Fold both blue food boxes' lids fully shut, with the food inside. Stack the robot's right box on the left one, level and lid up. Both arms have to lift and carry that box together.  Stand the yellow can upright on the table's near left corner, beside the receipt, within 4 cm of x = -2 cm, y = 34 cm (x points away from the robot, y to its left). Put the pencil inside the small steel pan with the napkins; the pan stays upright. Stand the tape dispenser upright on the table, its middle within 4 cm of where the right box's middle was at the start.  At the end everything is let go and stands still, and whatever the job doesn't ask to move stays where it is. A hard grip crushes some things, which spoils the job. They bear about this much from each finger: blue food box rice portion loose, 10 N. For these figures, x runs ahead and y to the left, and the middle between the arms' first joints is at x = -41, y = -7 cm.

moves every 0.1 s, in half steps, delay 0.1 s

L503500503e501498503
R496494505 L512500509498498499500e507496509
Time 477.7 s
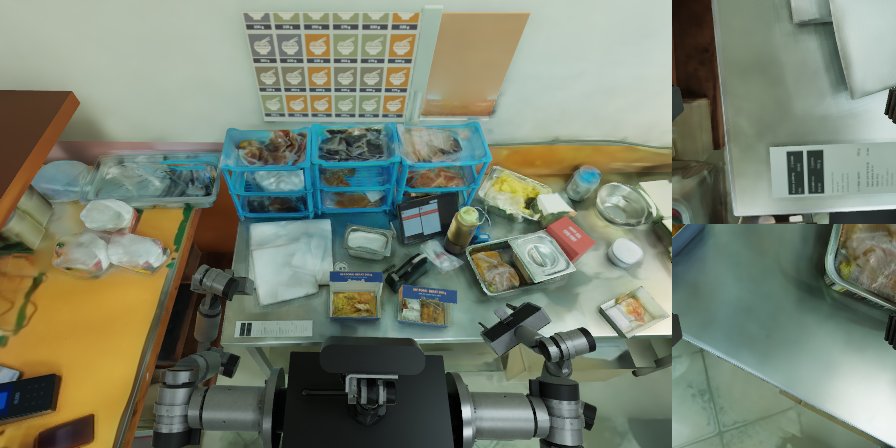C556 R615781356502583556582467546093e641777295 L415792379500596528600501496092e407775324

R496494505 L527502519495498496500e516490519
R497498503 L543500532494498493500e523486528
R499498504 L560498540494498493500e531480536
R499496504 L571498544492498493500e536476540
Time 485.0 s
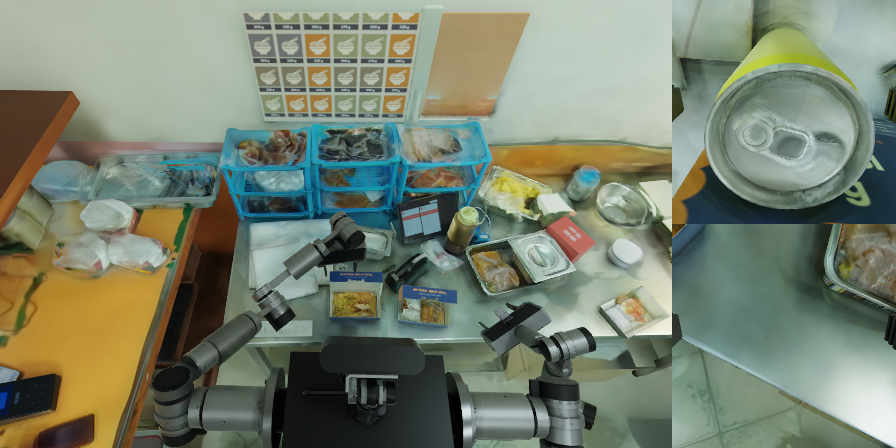C556 R615781356502582556582467546093e641777295 L500797400501600499599499514092e452735351

L500500500500500500460
L500500500500500500460
L500500500500500500460
L500500500500500500460
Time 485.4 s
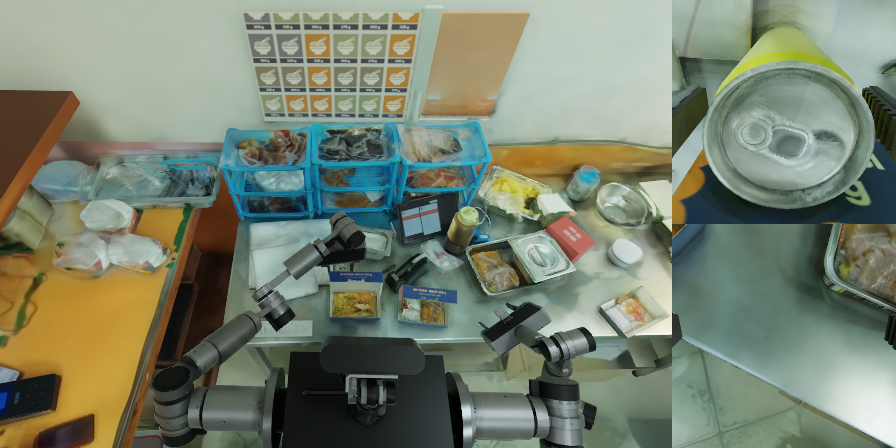C556 R615781356502582556582467546093e641777295 L500797400501600499599499514056e452735351

L500500500500500500460
L500500500500500500460
L500500500500500500460
L498500499500500500460
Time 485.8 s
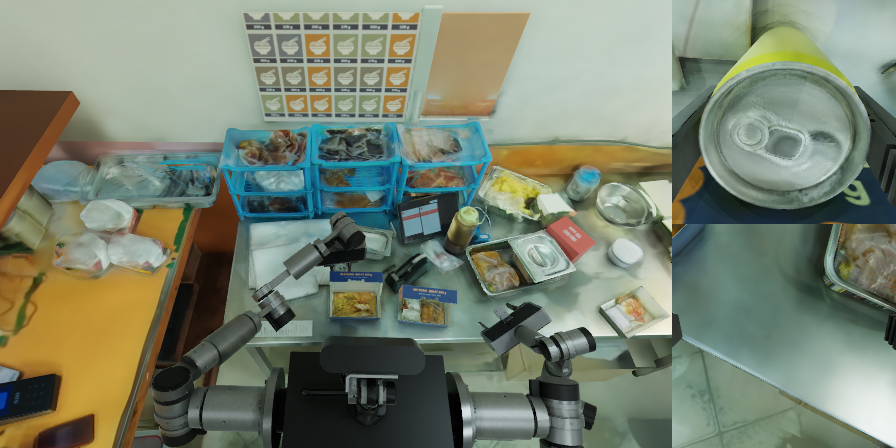C556 R615781356502582556582467546093e641777295 L500797400501600499599499514052e452735352

L500492500
L500484500
L499470504
L497460507
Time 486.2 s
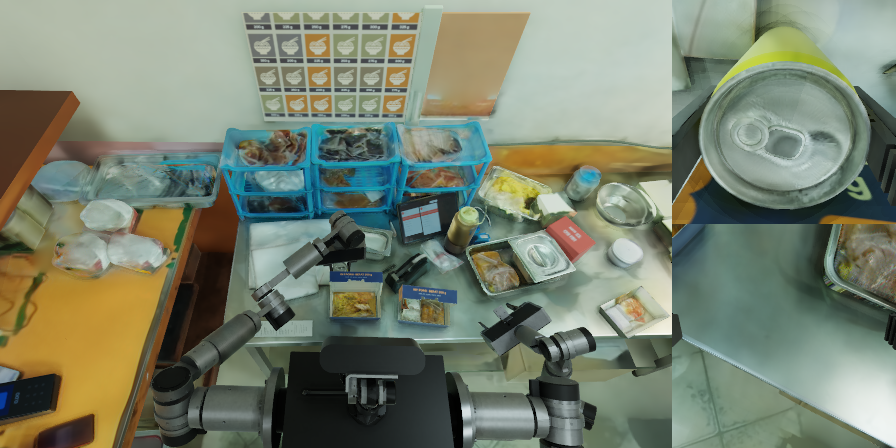C556 R615781356502582556582467546093e641777295 L499795400501600499599499514052e452732352

L492448516
L488438521
L486436525
L487434529
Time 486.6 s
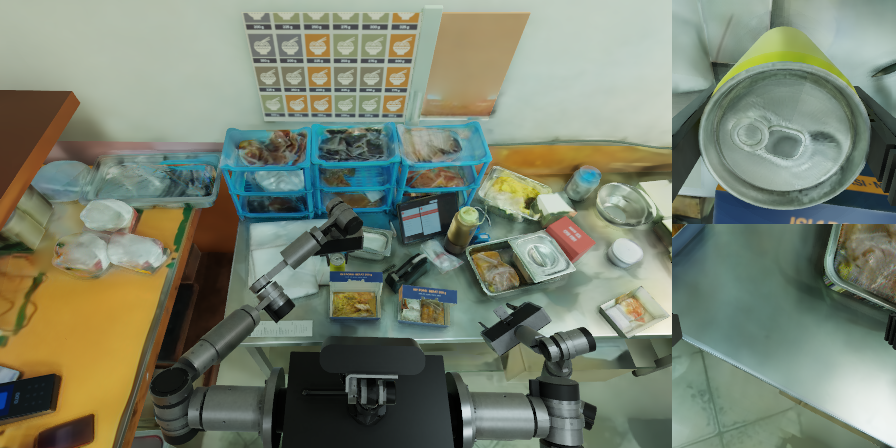C556 R615781356502582556582467546093e641777295 L496782405500600499599500515052e452724355

L491464518
L498490506
hold
hold
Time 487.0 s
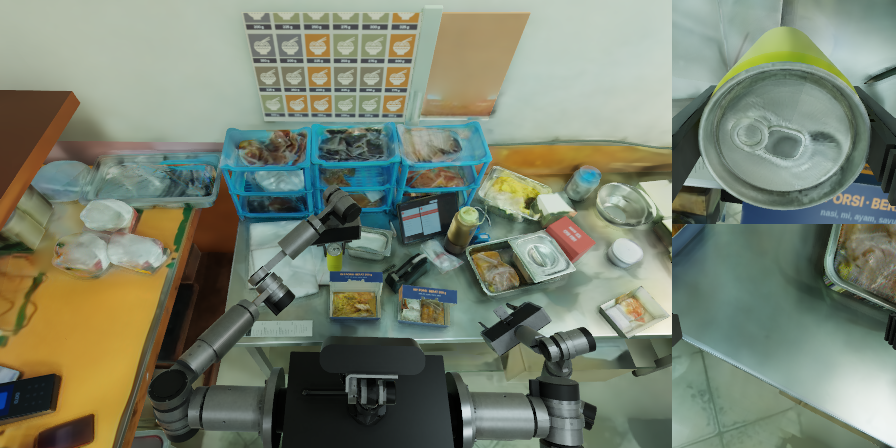C556 R615781356502582556582467546093e641777295 L495778406500600499599500515052e452719356

hold
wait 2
L499498502e500504500
L498494506503504499490e498512499
L491490512506506496490e494524498
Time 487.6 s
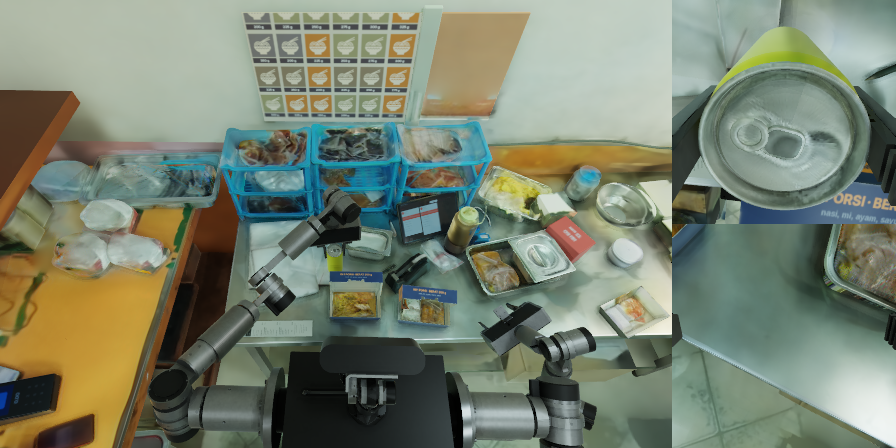C556 R615781356502582556582467546093e641777295 L496778407501600500599499513052e452720355

L482488519508506495490e493536495
L471486525511504494490e492542493
L452486529511500494490e491548490
L431488529511496494490e490552488
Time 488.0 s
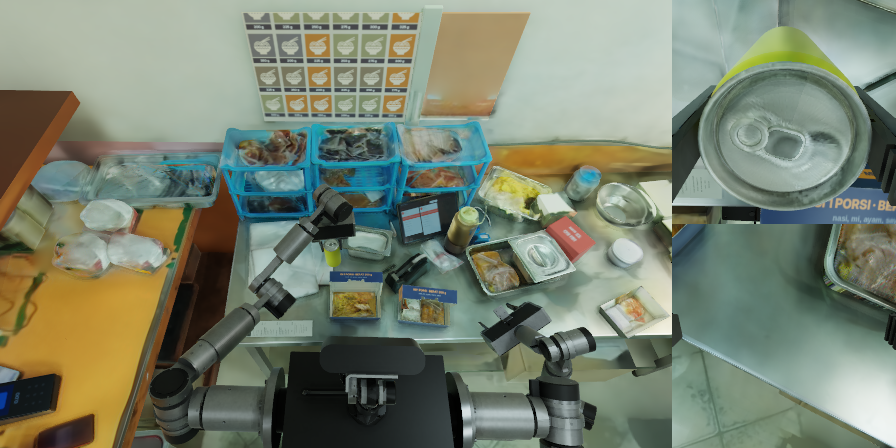C556 R615781356502582556582467546093e641777295 L490774412507599508599493509052e451728354

L409494525511490494490e489558483
L380504516510480495490e491560479
L362518496505474498490e492560476
L345528474500468500490e491556473
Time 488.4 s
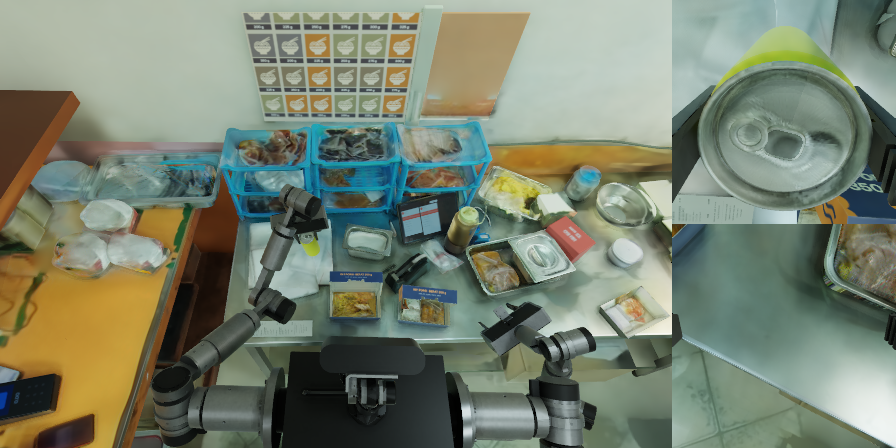C556 R615781356502582556582467546093e641777295 L466773416509598517597488520052e449739350

L340542449493462502490e492554471
L340550426489458502490e493550469
L355554403487458501490e494546470
L375552390484460502490e496542471
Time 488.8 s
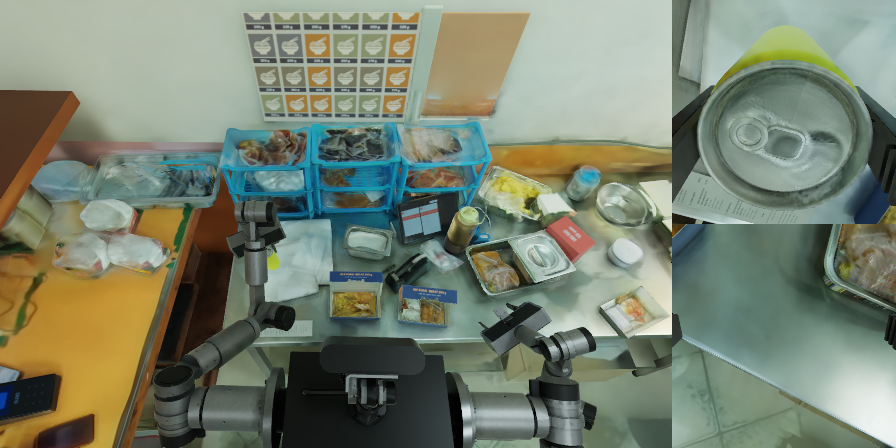C556 R615781356502582556582467546093e641777295 L429784399502599511585492552052e447751343

L399546388482464502490e497534475
L425538400483470500490e497526480
L448528422487478499490e498518484
L475516454492488499490e499510491
